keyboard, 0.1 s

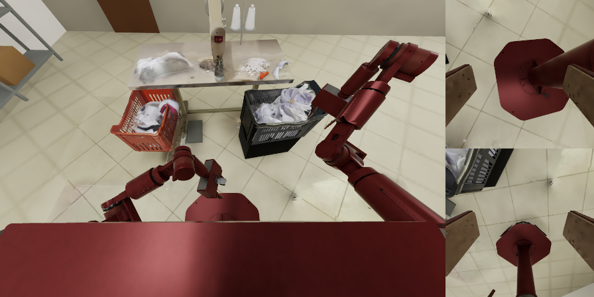R 428 505 396, -1 100 0, 70 0 -72, 74. L -2 674 134, 46 86 -23, -17 -17 -97, 74. Base. Head 0 63. Camera 703, 0 89 45, 100 0 0

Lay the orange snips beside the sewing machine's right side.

B 5 1 0.0
